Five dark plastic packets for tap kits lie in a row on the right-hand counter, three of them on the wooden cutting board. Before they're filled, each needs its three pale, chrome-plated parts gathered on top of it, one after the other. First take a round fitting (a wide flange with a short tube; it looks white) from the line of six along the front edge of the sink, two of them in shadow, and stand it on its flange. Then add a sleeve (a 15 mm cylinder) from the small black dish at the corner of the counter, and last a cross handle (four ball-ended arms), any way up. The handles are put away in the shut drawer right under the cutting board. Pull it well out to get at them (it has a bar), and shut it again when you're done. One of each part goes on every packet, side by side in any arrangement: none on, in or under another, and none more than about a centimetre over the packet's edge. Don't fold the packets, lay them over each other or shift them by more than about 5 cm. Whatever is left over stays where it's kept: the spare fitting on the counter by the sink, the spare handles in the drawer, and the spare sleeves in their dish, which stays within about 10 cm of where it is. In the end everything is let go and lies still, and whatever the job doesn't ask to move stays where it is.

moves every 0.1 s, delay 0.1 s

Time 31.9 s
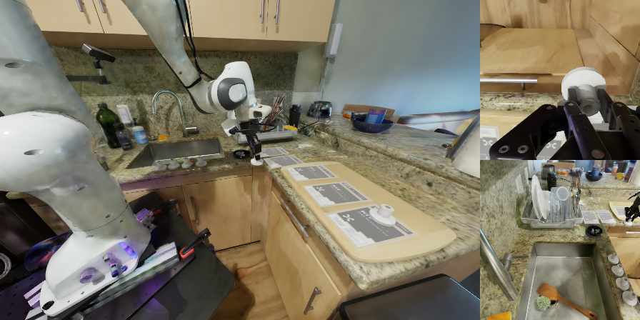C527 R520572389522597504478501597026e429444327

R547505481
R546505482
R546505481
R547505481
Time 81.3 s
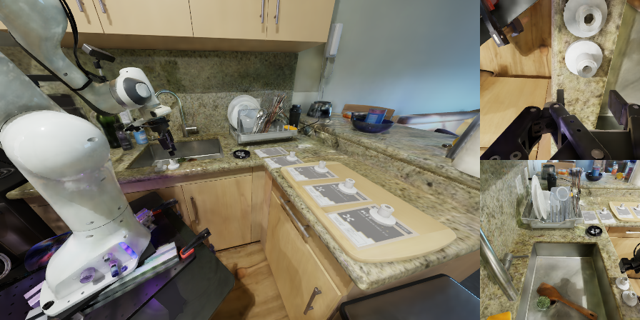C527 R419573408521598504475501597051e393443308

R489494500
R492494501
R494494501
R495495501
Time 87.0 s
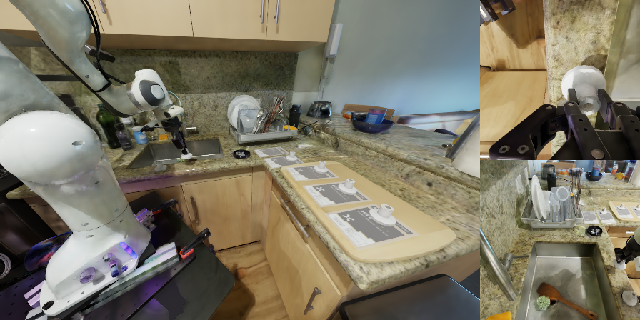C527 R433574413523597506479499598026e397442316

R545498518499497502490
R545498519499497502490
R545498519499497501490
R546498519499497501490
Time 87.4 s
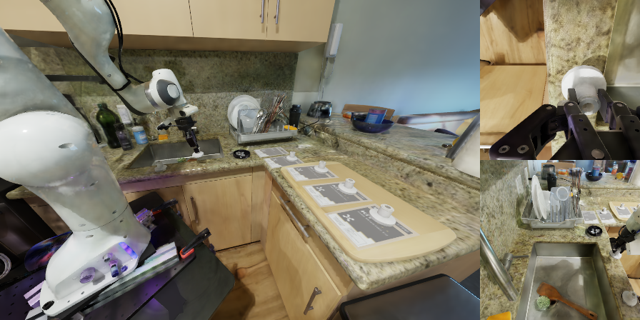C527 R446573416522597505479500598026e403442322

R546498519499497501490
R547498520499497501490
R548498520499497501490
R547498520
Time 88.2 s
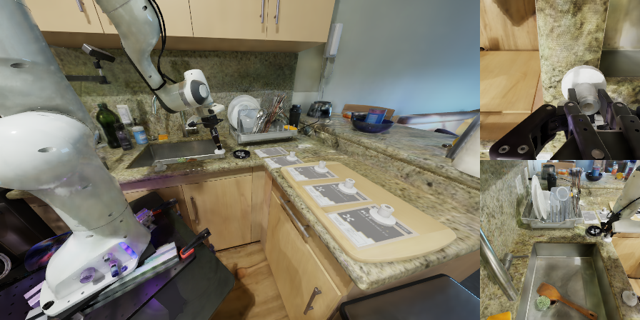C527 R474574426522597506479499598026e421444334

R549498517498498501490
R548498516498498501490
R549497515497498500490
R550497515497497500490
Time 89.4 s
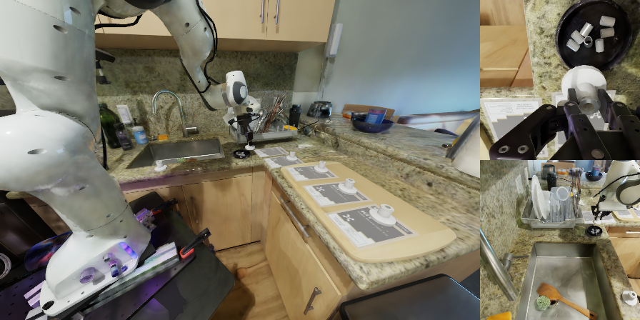C527 R516574439522597507479498598026e447455346

R549496516497497500490
R548496516497497500490
R548496517497497501490
R549495517497497501490
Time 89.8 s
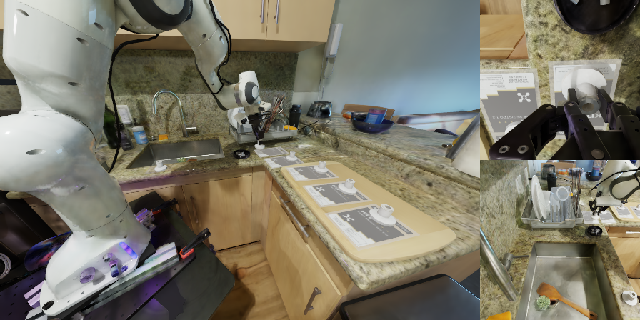C527 R530574442522597507479498598026e454462349

R548495517497498501490
R548495518497498501490
R547496519497497501490
R546496520497497501490
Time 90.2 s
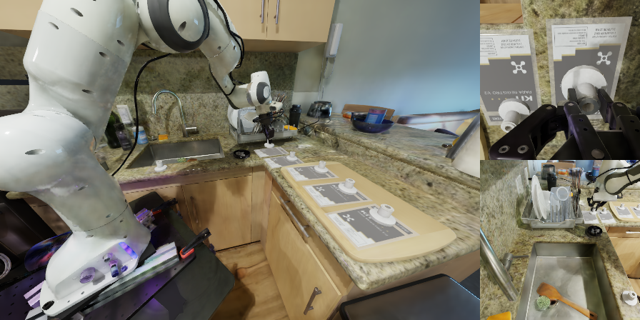C527 R542575445522597506479498598026e461469353

R540502519498497501490
R532507517498497501490
R524510516498497501490
R513511513497497501490
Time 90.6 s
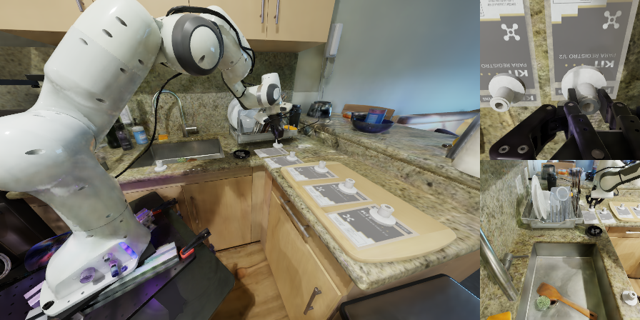C527 R557577449522597506479498598026e468480357

R505509511497497501490
R499506509497497501490
R496503506497497501490
R496500505497497501490
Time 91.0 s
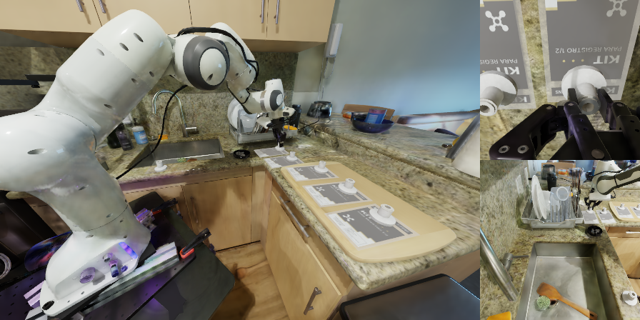C527 R560583451521597507480498598026e471487359

R496499504497497500490
R496499503497496500490
R496500503497496500490
R496498504497496500490
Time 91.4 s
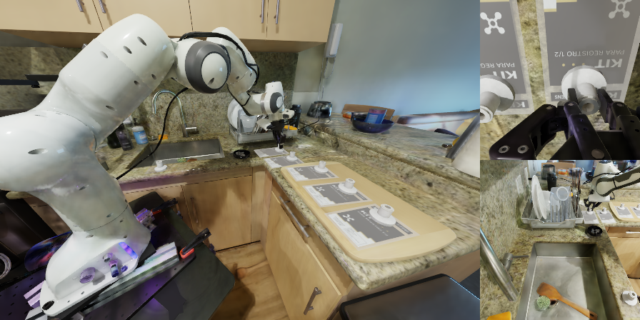C527 R560585451521598506480498598026e471489360

R496496504498497500490
R496496504498497500490
R496496503498497500490
R496496503498497500490
R496496503498497500490
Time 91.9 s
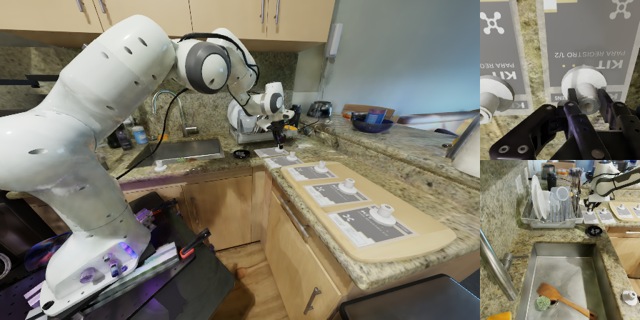C527 R560585451521598506479498598026e471489360

R496496503498497500490
R496496503
R497496501
R498496499
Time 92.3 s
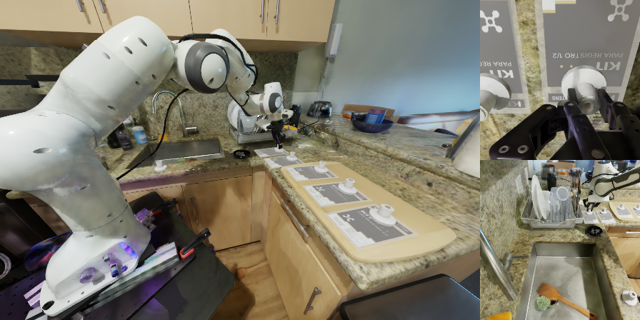C527 R559585452522598505477500597026e470489361

R500497498
R500498498
R500499498
hold
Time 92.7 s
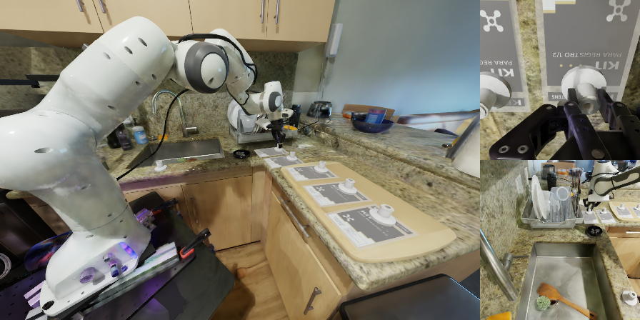C527 R559585452521598505476500597026e470489362

hold
R499501499
R499503499
R499503499500500500525
R499503499500500500525
R499503499500500500525
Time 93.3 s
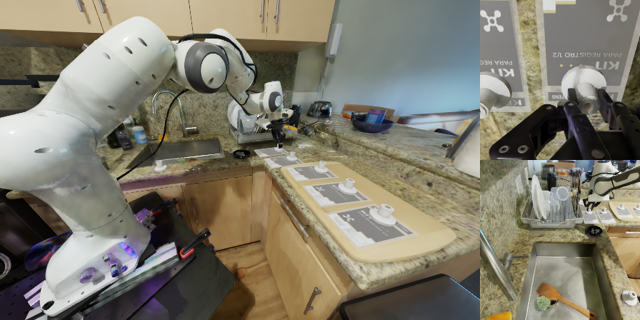C527 R559585452521598505477500597030e470489362

R499503499500500500517
R499503499500500500508
R499503499
R499502499
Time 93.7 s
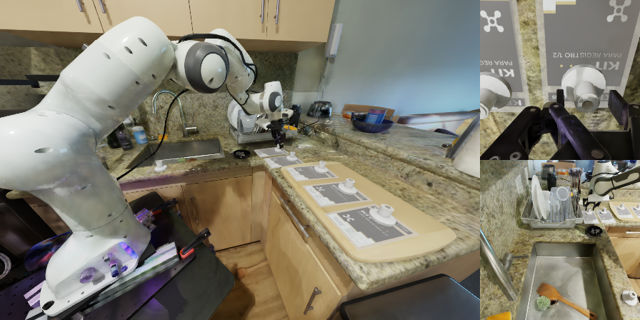C527 R559585452521598505476500597051e470489362

hold
hold
hold
hold
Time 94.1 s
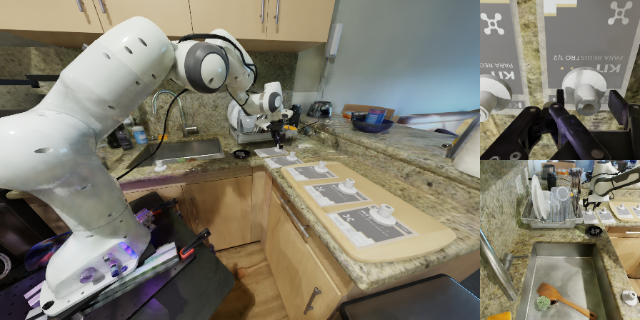C527 R559585452521598504476501597051e470489362

hold
R501490501
R501480501
R496464500500500500492
R491449499500500500492
R474457495499497503495
R458469492498495505500
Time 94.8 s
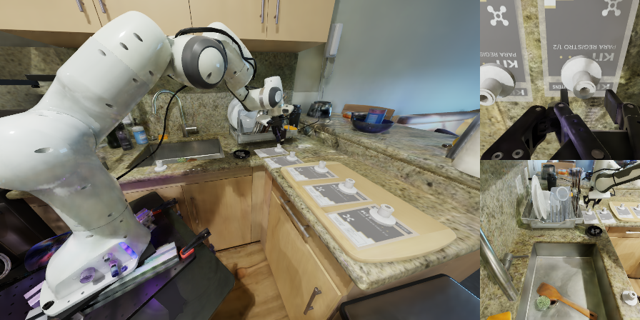C527 R559577452522597505477500597043e468486361

R447484488497493507500
R442494485496492508500
R441497483496491508500
R442497483496491507500
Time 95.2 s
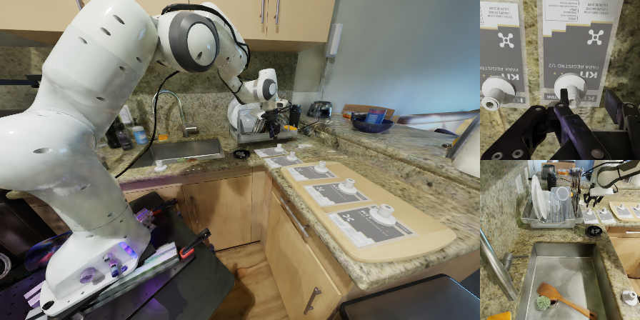C527 R550572452518598505472500596043e465478358

R442495483497491507500
R443494484498491506500
R445494485498492506500
R445495485498492506500
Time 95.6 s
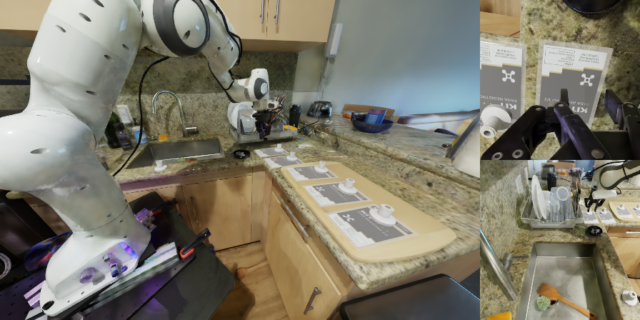C527 R532573449511599502464502593043e460469355

R447496487499492505500
R451496488499492505500
R462495491500493504500
R469497492500494503500
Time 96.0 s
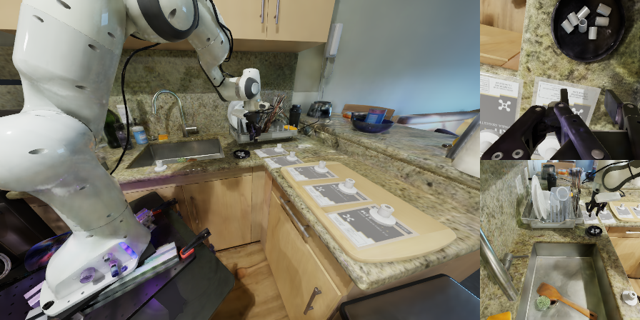C527 R519573446505600500458502591043e455464352

R475498494501495502500
R478500496501495502500
R481500498501496502500
R485498499501497502500
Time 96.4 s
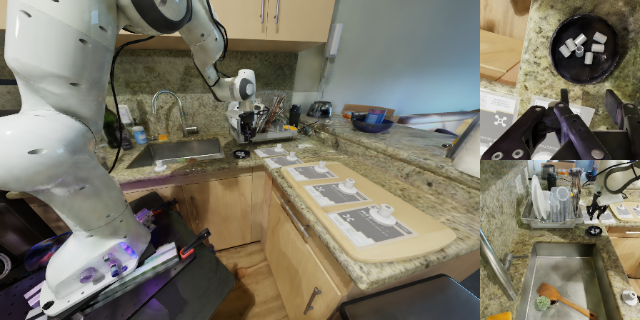C527 R511575443502600499453502588043e452461350

R487497500502497502500
R489497501502497501500
R489497501502497501500
R489497502501497501500
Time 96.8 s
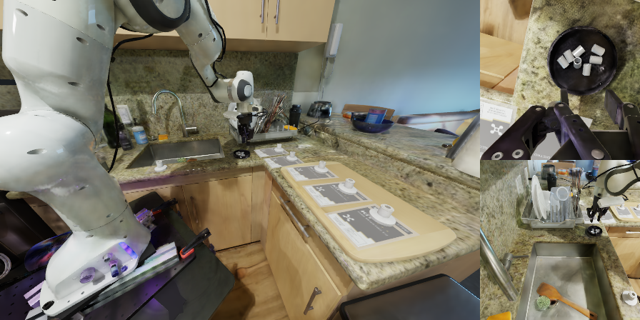C527 R508576442501600498452502588043e452460350

R489497502501497501500
R492496503
R495495503
R497493503
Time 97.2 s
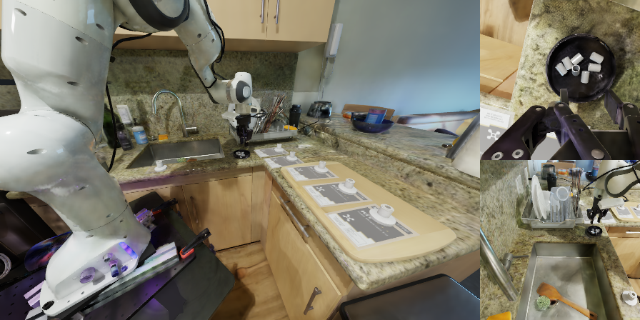C527 R505577442500600498450502587043e451460350

R497493504
R497493504
R498494503
R498496502
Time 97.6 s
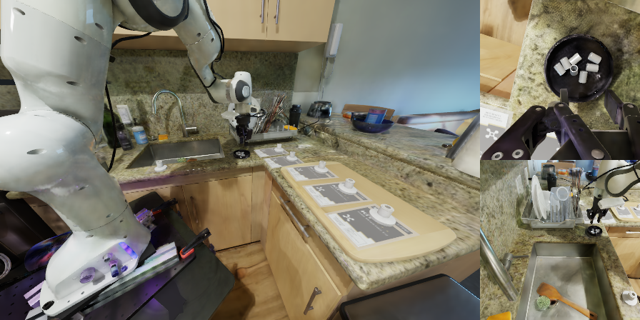C527 R505576442500600498450501586043e451460350

R499498501
hold
hold
hold
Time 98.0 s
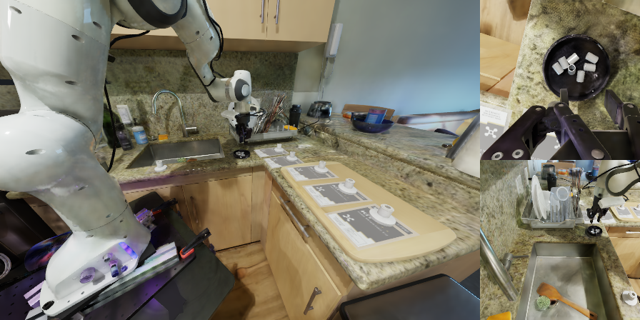C527 R504575443500600499449501586043e450459349

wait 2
R500509500500499500481
R499518500500498500481
R499525500500498500485
R500528501500498500495
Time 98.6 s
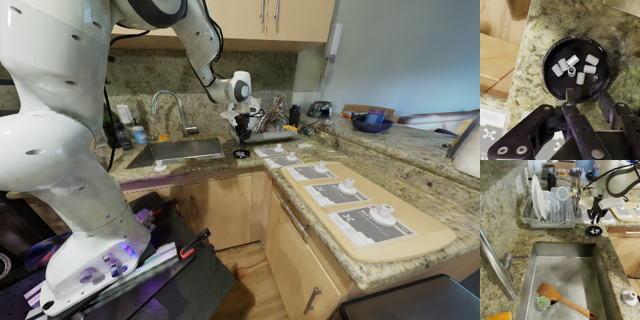C527 R504577442500600500449500586027e451459349

R503523501
R505520501
R507517501
R507516501
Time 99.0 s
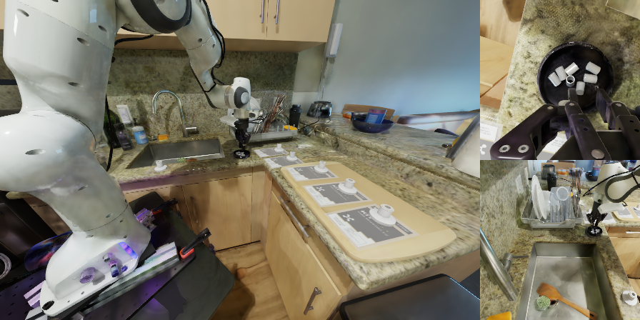C527 R502582442498600500448499585025e452461350

R507516501
R507514501
R506514501
R506513501
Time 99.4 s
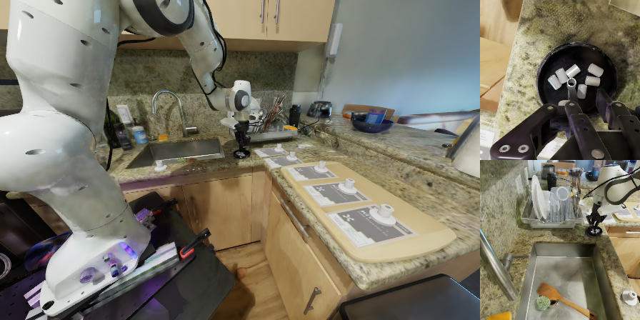C527 R502585442498600501448498585025e453462351

R506514501
R506514501
R506512502
R506510502
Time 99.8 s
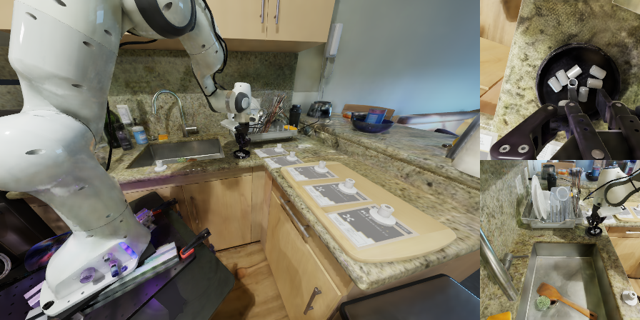C527 R503588442498600501448498585025e454463351

R506508502
R506507502
R506506502
R505506502
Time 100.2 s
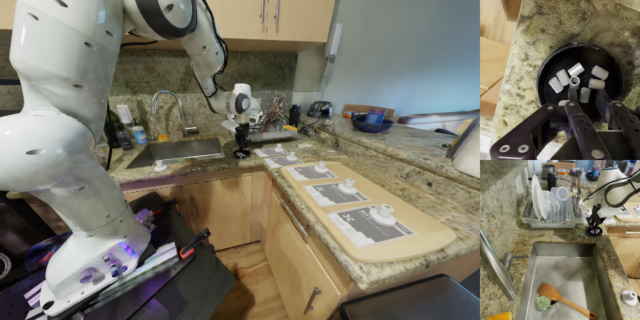C527 R503588442498600501447498585025e454463351

R504504503499501499475
R503502504500502499475
R502500504500502500479
R502499502500501500489
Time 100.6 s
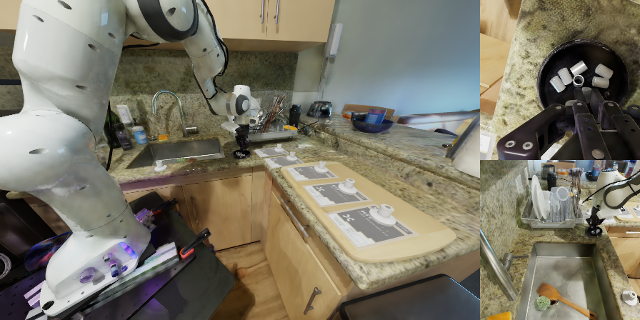C527 R504590442500600500447500585011e455464352

R501499501500501500490
R500499499500500500490
R499499498499500500490
R499499498
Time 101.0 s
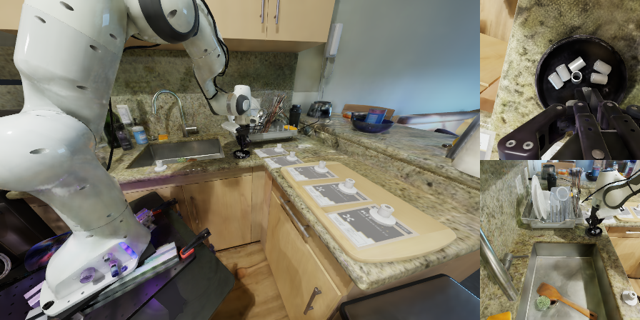C527 R504590443500600500447500585010e455464353

R499499498
R499499498
R499499498
R499499498
R499499499
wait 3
R500491499
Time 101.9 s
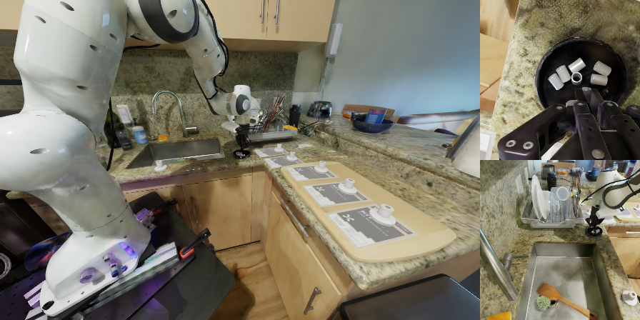C527 R504590443500600499447501585010e455464353

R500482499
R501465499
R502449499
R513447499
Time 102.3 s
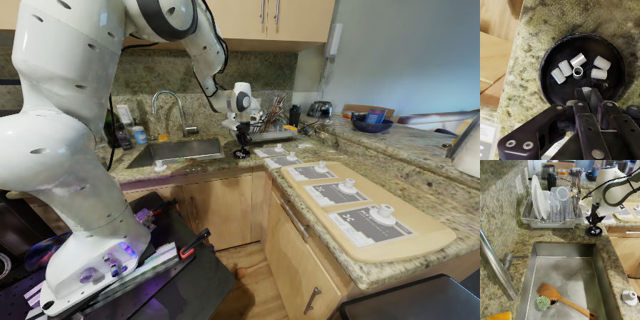C527 R505586443501600498448502585010e454463352

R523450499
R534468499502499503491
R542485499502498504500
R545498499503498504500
